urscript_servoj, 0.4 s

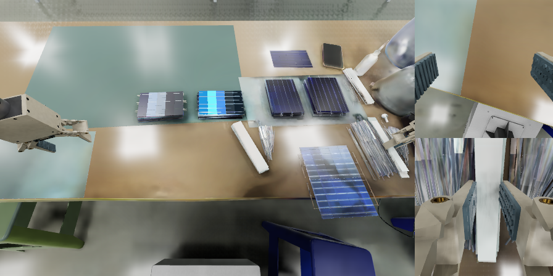R joints 49 56 90 44 -6 54 -35, 637 -600 26, 0 0 -100, 9 -100 0, 20. L joints -82 65 37 -113 -111 64 -92, 580 337 134, 16 6 -98, 34 -94 0, 76. Base. Head 0 62. Camera 382 0 542, 47 0 -88, 0 -100 1
servoj([0.8580, 0.9851, 1.5731, 0.7598, -0.1098, 0.9436, -0.6044]) # right
rq_move(189) # right
servoj([-1.4371, 1.1415, 0.6432, -1.9655, -1.9386, 1.1160, -1.6130]) # left
rq_move(0) # left
set_base([0.000, 0.000, 0.0000])
set_head([0.0001, 1.0815])

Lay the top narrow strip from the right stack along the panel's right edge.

servoj([0.8721, 0.9848, 1.5705, 0.7615, -0.1141, 0.9533, -0.6033]) # right
rq_move(204) # right
set_head([0.0000, 1.0792])
